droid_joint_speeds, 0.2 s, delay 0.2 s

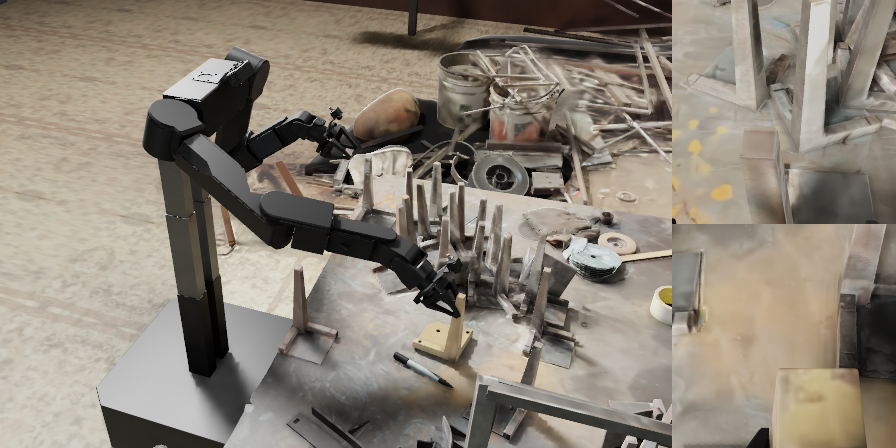R joints -71 19 80 -35 -83 -26 21, 759 -277 158, 80 -14 -58, -17 -99 0, 21. L joints -16 -5 17 140 15 -6 -59, 308 267 209, 91 2 -41, 2 -100 0, 63. Camera 923 -1520 1234, -29 77 -56, 94 35 0

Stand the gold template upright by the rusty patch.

[0.00, 0.00, 0.00, -0.02, 0.01, -0.03, -0.02, 0.36, 0.00, 0.00, 0.00, 0.00, 0.00, 0.00, 0.00, 0.36]
